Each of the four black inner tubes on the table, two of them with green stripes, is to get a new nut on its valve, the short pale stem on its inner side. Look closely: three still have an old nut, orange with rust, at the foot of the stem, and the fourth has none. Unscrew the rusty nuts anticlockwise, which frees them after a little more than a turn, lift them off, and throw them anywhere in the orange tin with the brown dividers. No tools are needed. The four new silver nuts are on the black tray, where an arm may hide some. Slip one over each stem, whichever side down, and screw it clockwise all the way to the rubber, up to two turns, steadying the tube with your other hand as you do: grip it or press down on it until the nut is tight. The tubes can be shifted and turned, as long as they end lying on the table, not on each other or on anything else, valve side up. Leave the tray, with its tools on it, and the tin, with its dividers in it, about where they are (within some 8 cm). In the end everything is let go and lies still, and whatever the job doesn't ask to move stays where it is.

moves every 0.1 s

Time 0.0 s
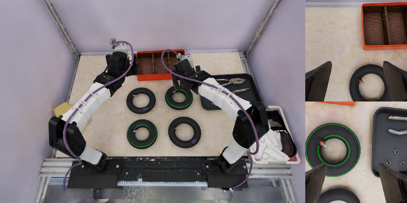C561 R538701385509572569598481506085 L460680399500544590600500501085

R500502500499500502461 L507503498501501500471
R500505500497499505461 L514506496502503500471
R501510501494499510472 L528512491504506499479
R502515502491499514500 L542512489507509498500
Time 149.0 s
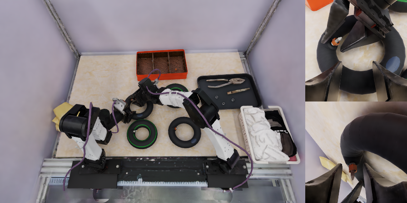C561 R461736382443571542548570447035 L463733366563522575576502435050

L496550469473500504500
L495550470474500504500
L494550469473500504500
L494550469473500504500
L495550469473500504500
L496550469473500504500
R500499499500503499500 L496550469473500504500
R501498498501505499500 L496550469473500504500
R501498498500506500500 L495550469473500504500
R502498500500506500500 L495550469473500504500
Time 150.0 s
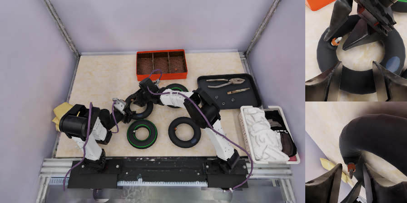C561 R462736382445571543547569445035 L463733366563522575576502435050

R499499501501505500466 L494550469473500504500
R498500500501504500466 L495550469473500504500
R498501499501503500478 L495550469473500504500
R497500499501502499490 L496550468473500504500
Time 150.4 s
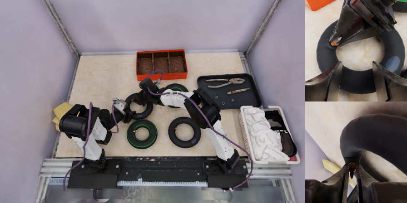C561 R463735382445571545545570444011 L463733366563522575576502435050

R498500499501502499490 L496550468473500504500
R498500499501501499490 L495550469473500504500
R498500500506494495490 L495550470473500504500
R497499500511487491490 L495550470473500504500
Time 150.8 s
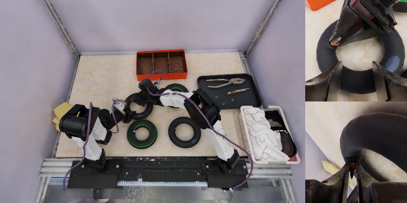C561 R462735382447571546546570446011 L463733366563522575576502435050

R497498501519476484490 L496550469473500504500
R496497501526467478490 L495550469473500504500
R495497500530461474490 L495550469473500504500
R494499501532458472490 L495550469473500504500
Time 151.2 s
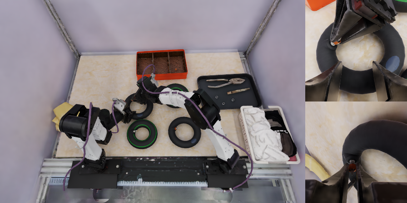C561 R463733382448571547570567475011 L463733366563522575576502435050

R493501501533457472490 L496550469473500504500
R492503502534456472490 L495550469473500504500
R491504502534456472490 L495550469473500504500
R491505502534455472490 L495550469473500504500
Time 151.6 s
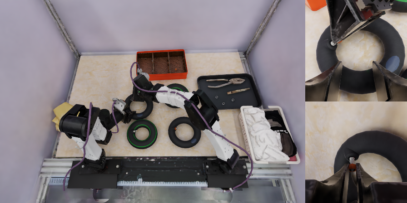C561 R462732381448571547585550517011 L463733366563522575576502435050

R491506501534455471490 L496550469473500504500
R491507501534455471490 L495550469473500504500
R491508502530460474490 L495550469473500504500
R492509502526465477490 L495550469473500504500
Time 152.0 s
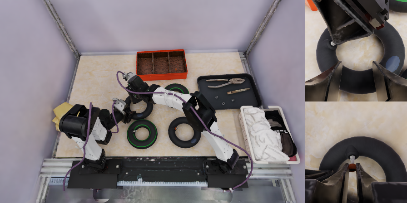C561 R461731380448571547576513564011 L463733366563522575576502435050

R493510504518475484490 L496550469473500504500
R493510505511484490490 L495550469473500504500
R494510505506490495490 L495550469473500504500
R494511505503494497490 L495550469473500504500
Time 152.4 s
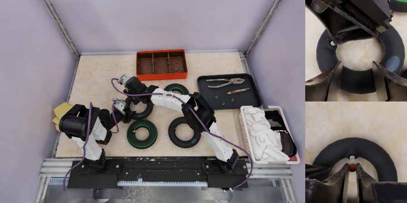C561 R461730380447571547566499575011 L463733366563522575576502435050

R494510505502495498490 L496550469473500504500
R495509504501496499490 L495550469473500504500
R496507503501497499490 L495550469473500504500
R498504501 L495550469473500504500
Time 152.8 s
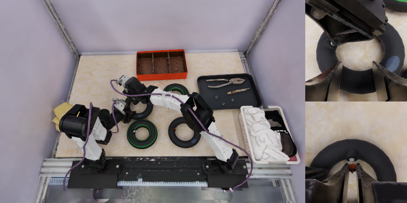C561 R460732381447571547564496577011 L463733366563522575576502435050

R500501500 L496550469473500504500
R501500499 L495550469473500504500
L495550469473500504500
L495550469473500504500
L496550469473500504500
L495550469473500504500
L495551469473500504500
L495550469473500504500
L496550469473500504500
L495550469473500504500
L495550469473500504500
L495550469473500504500
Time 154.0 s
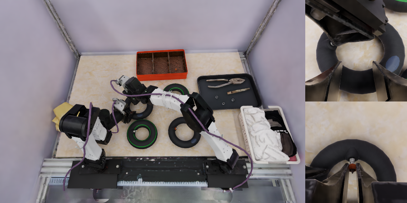C561 R460732381447571547563496578011 L463733366563522575576502435050

L496550469473500504500
L495551469473500504500
L495550469473500504500
L495550469473500504500
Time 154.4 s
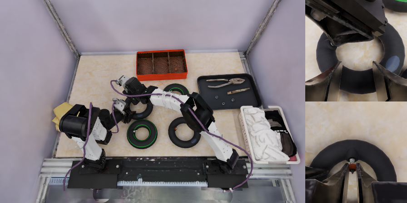C561 R460732381447570547563496578011 L463733366563522575576502435050

R501500498 L495550469473500504500
R501500498 L495550469473500504500
R501500498 L495550469473500504500
L496550469473500504500
L496550469473500504500
L495550469473500504500
L495550469473500504500
L495550469473500504500
L496550469473500504500
L495550469473500504500
R503498498 L495550469473500504500
R505497496 L495550469473500504500
R510493494 L495550469473500504500
R513491492 L495550469473500504500
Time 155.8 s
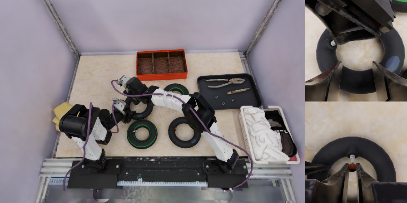C561 R462730379446571546562496578011 L463733366563522575576502435050

R521485492 L495550469473500504500
R527480493501501500490 L496550469473500504500
R540470508504501502490 L496550469473500504500
R550461524506502503490 L496550469473500504500
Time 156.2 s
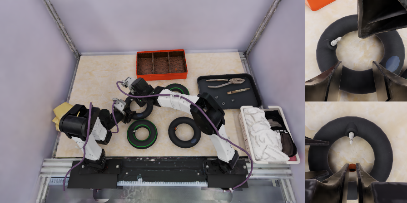C561 R471726374447573544562497579011 L463733366563522575576502435050

R554464547508502503490 L495550469473500504500
R552471562508502503490 L494550469473500504500
R548487565507500501490 L494550469473500504500
R544497563506498500490 L495550469473500504500
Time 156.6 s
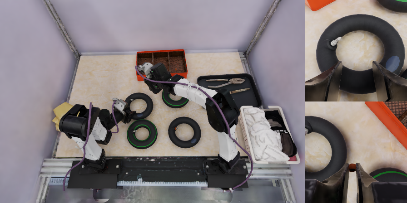C561 R491717391448569551567496574011 L463733366563522575576502435050

R540498564507496500490 L496550468473500504500
R537499567507496501490 L496550468473500504500
R536505569507496500490 L496550469473500504500
R538514568505496499490 L495550470474500504500
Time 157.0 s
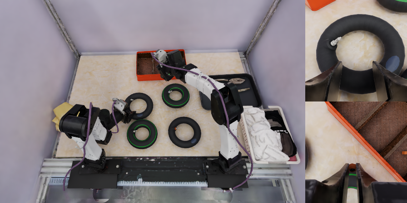C561 R506714411447564556568493573011 L463733366563522575576502435050

R539518567505496499490 L495550470474500504500
R540517566505496499490 L495550469473500504500
R536516560504496499490 L495550470474500504500
R531515554504496499490 L495550470473500504500
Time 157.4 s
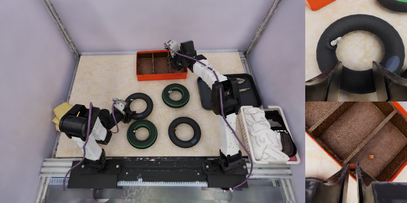C561 R521716430448562559569490572011 L463733366563522575576502435050

R523515543503496499490 L495550469473500504500
R517517534502496499490 L496550469473500504500
R510517525501496499490 L496550469473500504500
R507517520500496500490 L495550469473500504500
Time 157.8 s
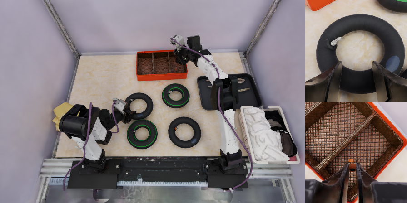C561 R528716439447560560568488572011 L463733366563522575576502435050

R504516515 L494550469473500504500
R502515512 L495550469473500504500
R501515509 L496550469473500504500
R499514508 L496550468473500504500
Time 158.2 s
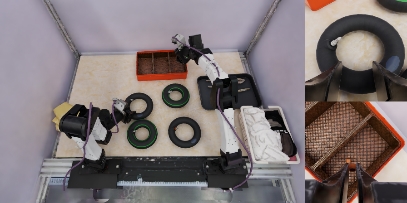C561 R529717441446560558567489574011 L463733366563522575576502435050

R499514508501499499515 L495550469473500504500
R499514509501499499515 L494550469473500504500
R499514509501499499513 L495550470473500504500
R499513509 L496550469473500504500
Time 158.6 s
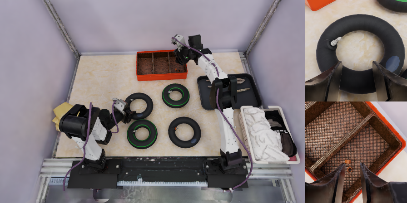C561 R529719442445561558566488574025 L463733366563522575576502435050

R500509506 L496550468473500504500
R500502504 L495550469473500504500
R500495503 L495550469473500504500
R500492503 L495550470473500504500
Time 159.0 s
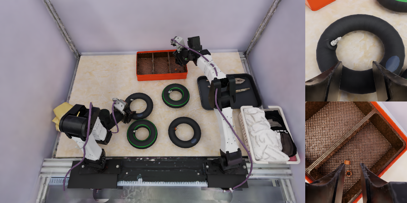C561 R529722442446561557565488575025 L463733366563522575576502435050

R500494502 L495550469473500504500
R500495501 L495550469473500504500
R500496501 L495550469473500504500
R500496500 L496550469473500504500
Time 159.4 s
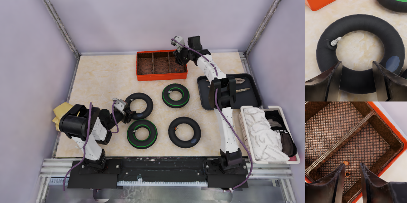C561 R529721443446561558566488575025 L463733366563522575576502435050

R500497500 L496550469473500504500
R500497499 L496550469473500504500
R500498499 L495550469473500504500
R500498499 L494550469473500504500
R500498499 L494550469473500504500
L495550469473500504500
L496550468473500504500
L496550468473500504500
L496550469473500504500
L495550470474500504500
L495550470474500504500
L494550469473500504500
L495550470474500504500
L495550470474500504500
L496550469473500504500
L496550469473500504500
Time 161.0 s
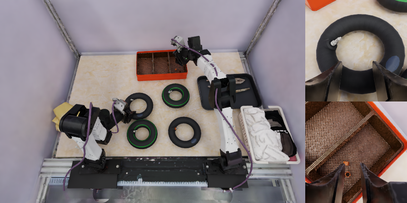C561 R529722443446561558566488575025 L463733366563522575576502435050

R500497500 L496550469473500504500
R500497500 L495550469473500504500
R500497500 L495550469473500504500
R500497500 L495550469473500504500
R500497500 L495550469473500504500
L495550469473500504500
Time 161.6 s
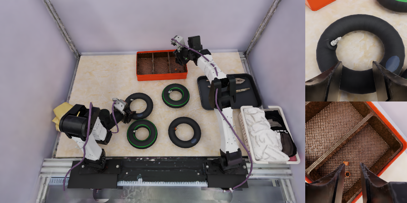C561 R529721443445560558566488574025 L463733366563522575576502435050

L495550469473500504500
L495550469473500504500
L495550469473500504500
R505498496498501499500 L495550469473500504500
R510495491496502498500 L496550469473500504500
R521490480492504495500 L496550469473500504500
R532486471488506492500 L496550469473500504500
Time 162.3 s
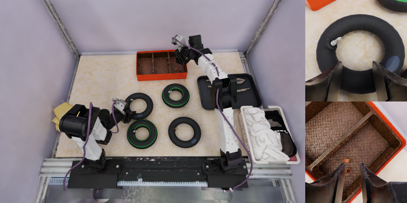C561 R530718441446562557566489574025 L463733366563522575576502435050

R546488458482508488500 L495550469473500504500
R556492450478510485500 L495550469473500504500
R563502442475510483500 L495550469473500504500
R566510437473510482500 L495550469473500504500
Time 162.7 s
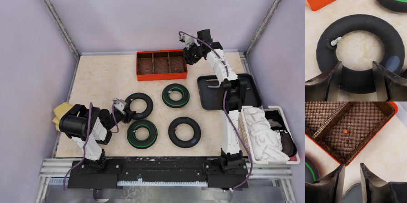C561 R544710429457574552572493570025 L463733366563522575576502435050

R566517434471510482500 L495550469473500504500
R565521432470509482500 L495550469473500504500
R564525431470509481500 L495550469473500504500
R564527429470509481500 L495550469473500504500
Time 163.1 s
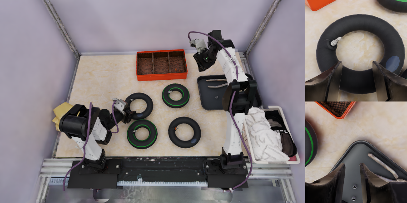C561 R562711413473589537578498563025 L463733366563522575576502435050

R563532430470508481500 L495550469473500504500
R561534433471508482500 L496550469473500504500
R553539443473507483500 L496550469473500504500
R544543450475506485500 L496550469473500504500
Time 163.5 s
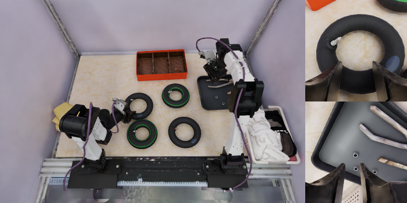C561 R578719397488598517583501555025 L463733366563522575576502435050

R531542463479504487500 L495550469473500504500
R521541472482503488500 L495550469473500504500
R514535480485502490500 L495550469473500504500
R510535485486502492500 L495550469473500504500
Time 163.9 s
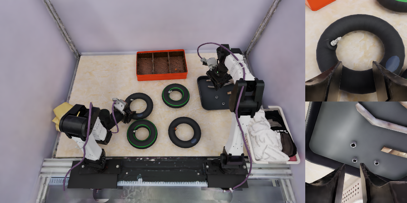C561 R583725391495599509585499553025 L463733366563522575576502435050

R507534487486502494500 L495550469473500504500
R506533487487502495500 L495550469473500504500
R505528488488502496500 L495550469473500504500
R504523488490502496500 L495550469473500504500
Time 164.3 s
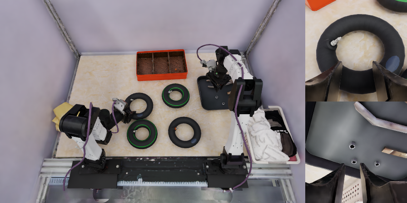C561 R584728391497600506585499553025 L463733366563522575576502435050

R503521489490501496500 L495550469473500504500
R503521489490501496500 L496550469473500504500
R504521489490501497500 L496550469473500504500
R504519489491501497500 L496550469473500504500
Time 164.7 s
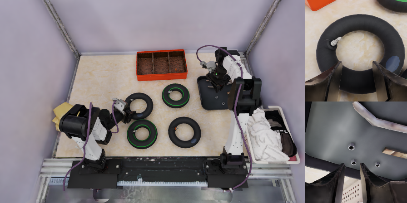C561 R585730390499600504585499552025 L463733366563522575576502435050

R502513491493501498500 L495550469473500504500
R501504494496500499500 L494550469473500504500
R500500495 L494550469473500504500
R500499497 L495550469473500504500
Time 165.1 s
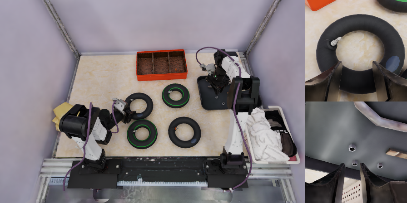C561 R586733388501600498586501551025 L463733366563522575576502435050

L496550469473500504500
L496550468473500504500
L496550469473500504500
L495550469473500504500
L495550470473500504500
L495550469473500504500
L495550469473500504500
L495550469473500504500
R499506501501495500500 L496539477480500503500
R498513501501490500500 L498527484486500502500
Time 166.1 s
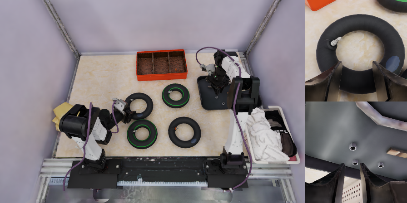C561 R586733388501600497586501551025 L463733366563522575576502435050

R498519501500486500500 L499515491492500501500
R498522503501483500500 L500504499498500500500
R497520506502486500500 L500502498
R498520506502490500500 L500498498497500500500
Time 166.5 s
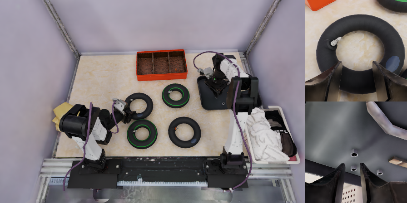C561 R585738387501600496579502561025 L463733365563522575577502436050

R498517506502494500500 L500494498497500501500
R499517504502496500500 L500491498497500501500
R498515503501497500500 L498491499499507498500
R498513502501497500500 L496492501501514496500
